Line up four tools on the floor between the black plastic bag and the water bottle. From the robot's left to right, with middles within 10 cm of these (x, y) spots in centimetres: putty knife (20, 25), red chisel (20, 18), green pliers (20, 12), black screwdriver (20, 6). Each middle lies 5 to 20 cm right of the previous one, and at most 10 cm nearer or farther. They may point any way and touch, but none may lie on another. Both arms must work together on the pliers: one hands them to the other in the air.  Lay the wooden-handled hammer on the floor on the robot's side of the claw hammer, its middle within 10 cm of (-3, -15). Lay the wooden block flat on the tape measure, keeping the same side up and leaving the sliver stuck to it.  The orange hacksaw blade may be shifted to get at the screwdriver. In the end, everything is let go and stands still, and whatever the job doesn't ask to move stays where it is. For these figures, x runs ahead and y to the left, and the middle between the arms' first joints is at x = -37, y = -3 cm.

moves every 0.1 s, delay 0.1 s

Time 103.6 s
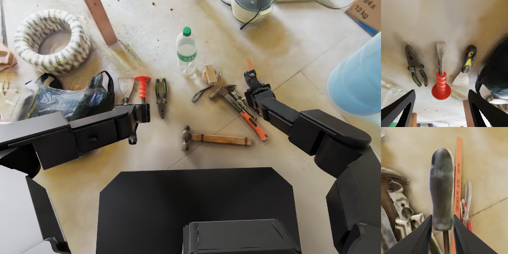C576 R577723347510582556591470528028e601629274 L454706315497594535400498497071e406615270

R504497503
R502497502
hold
hold
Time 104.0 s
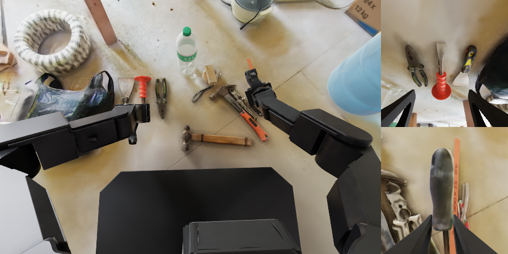C576 R578723348510582557591470528028e601629275 L454706315497594535400498497071e406615270

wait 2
R486496499499500502490
R471493497499499504490
R458490497499497506490
R454492496499497507490
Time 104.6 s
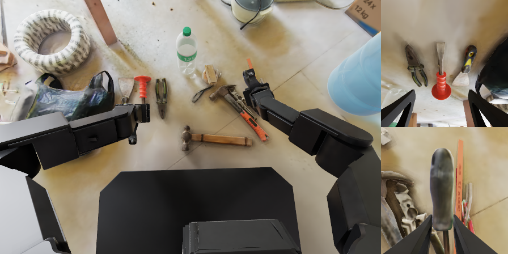C576 R574721346509583556592471528028e601629275 L454706315497594535400498497071e406615270

R453493497499498507490
R450495495499498507490
R447496496499498508490
R449500494498498508490
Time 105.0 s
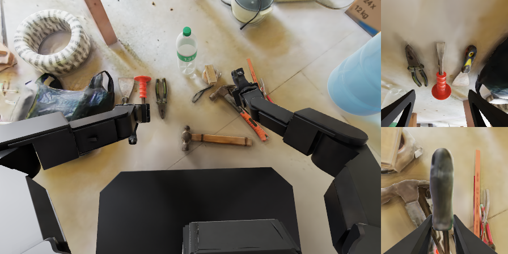C576 R560718345503583555592477530028e598630276 L454706315497594535400498497071e406615270

R451501494498498508490
R453502492498499508490
R453503491498499507490
R452505489497498507490
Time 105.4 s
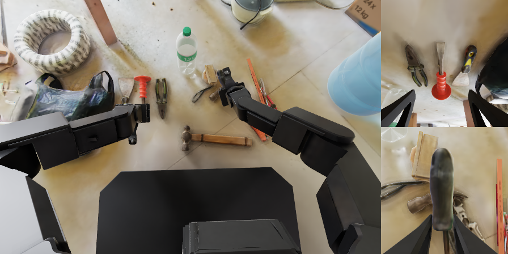C576 R544717344495584555593484532028e592632277 L454706315497594535400498497071e406615270

R451506488496498508490
R454507487496499507490
R457508487497499506490
R458512486496499506490
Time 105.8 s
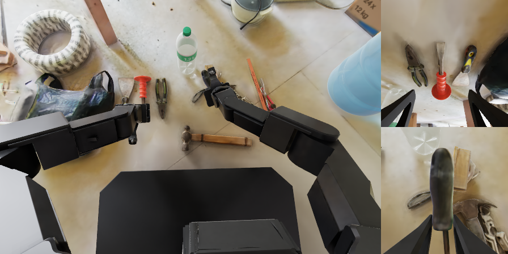C576 R527715343486584553593492536028e584634278 L454706315497594535400498497071e406615270

R459516486496500506490
R461517487496500506490
R461521486496500506490
R464525488497500505490
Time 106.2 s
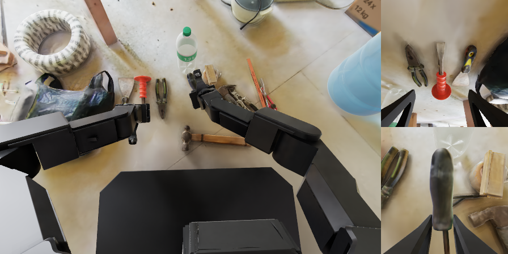C576 R512717340479584550592500538028e575636279 L454706315497594535400498497071e406615270

R467528487496501505490
R481522488496502503490
R486522489497502502490
R486524491498501502490
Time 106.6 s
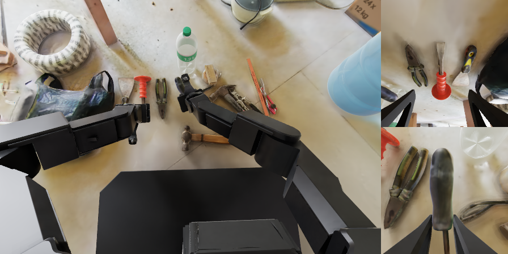C576 R501723339474583549592505539028e563638278 L454706315497594535400498497071e406615270

R483526489497501502490
R485519487497501502490
R493519489497502501490
R498520491498502501490
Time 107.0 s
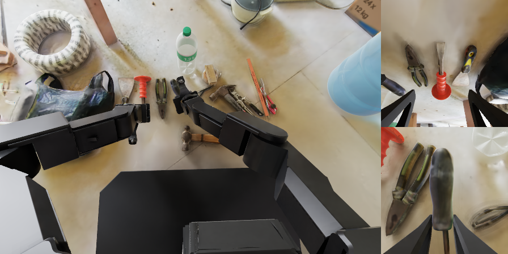C576 R496728338472583548591507540028e556639278 L454706315497594535400498497071e406615270

R499521490497502500490
R495515489497502501490
R495514490498502501490
R495514490
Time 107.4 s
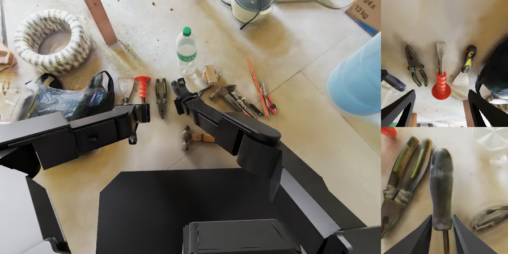C576 R497732338473583548591507540028e551638277 L454706315497594535400498497071e406615270

R497516490
R497514490
R498512490498502500490
R497510492
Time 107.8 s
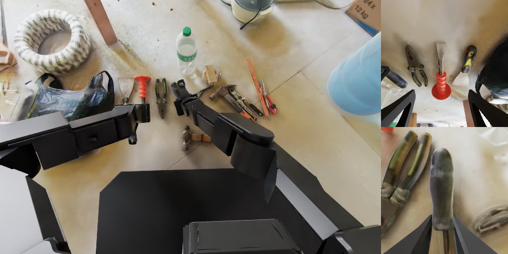C576 R497734338473583548591507540028e547638277 L454706315497594535400498497071e406615270

R495508491498501502524
R495506492498502501524
R495505492499501502521
R494505492499501502505
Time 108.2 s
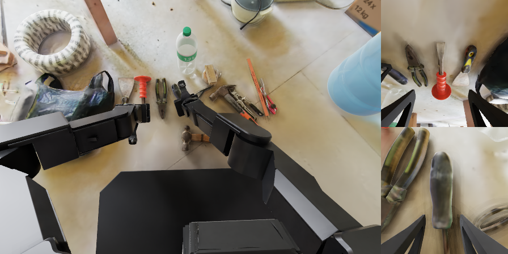C576 R498736338473584548592507540049e545638277 L454706315497594535400498497071e406615270

R494505492
R495505492
R497505493
R501505495
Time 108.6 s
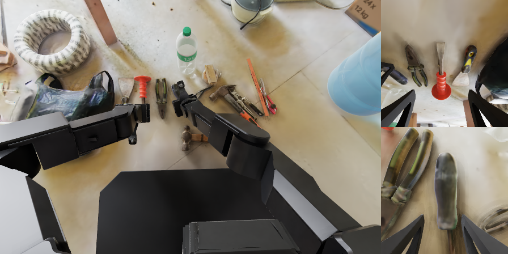C576 R496736337472583548592509539051e544638276 L454706315497594535400498497071e406615270

R502503497
hold
hold
hold
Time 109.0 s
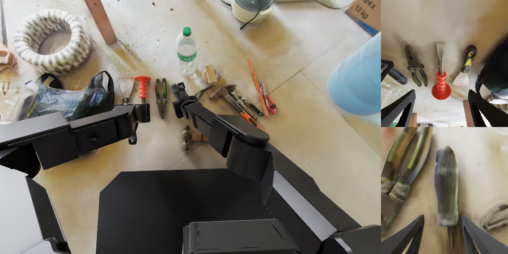C576 R496737336472584547592509539051e545638276 L454706315497594535400498497071e406615270

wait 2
R499494502
R500488503
R502484502
R504484501
R502482499
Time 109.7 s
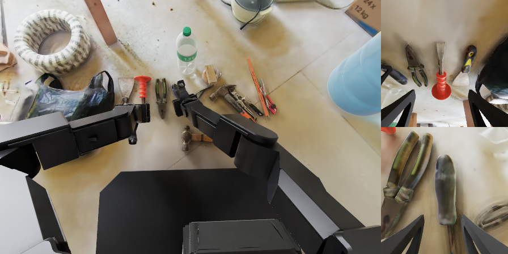C576 R497732337473584548592508537051e551639276 L454706315497594535400498497071e406615270

R499481496
R509473491500498500500
R520465487
R529462483501497499500
